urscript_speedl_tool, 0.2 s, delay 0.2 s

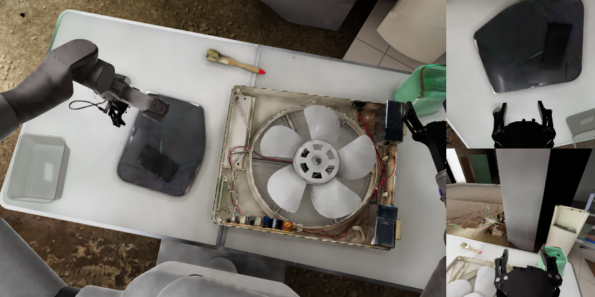R 405 705 233, -7 26 96, 100 1 7, 70. L -248 941 303, 4 100 -2, -42 0 -91, 70. Camera 1019, 0 98 21, 100 0 0

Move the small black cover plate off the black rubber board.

speedl(in_tool([0.000, 0.000, 0.000, 0.00, 0.00, 0.00]), a=5) # right
rq_move(0) # right
speedl(in_tool([0.071, 0.048, -0.002, 0.02, 0.01, 0.05]), a=5) # left
rq_move(2) # left
